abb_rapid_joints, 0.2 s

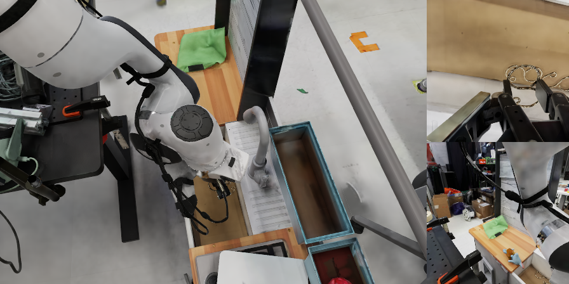R joints -34 71 7 -86 -3 164 -42, 608 -290 164, 16 2 -99, -24 97 -2, 35. Camera 549 -570 959, 7 45 -89, 99 -16 0
MoveAbsJ [-33.5,70.5,7.1,-86.2,-3.4,163.9,-42.4], vmax, fine, tool0;
g_MoveTo 35.5;

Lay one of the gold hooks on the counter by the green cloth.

MoveAbsJ [-33.9,61.4,9.6,-100.2,-2.3,170.1,-40.2], vmax, fine, tool0;
g_MoveTo 0.0;
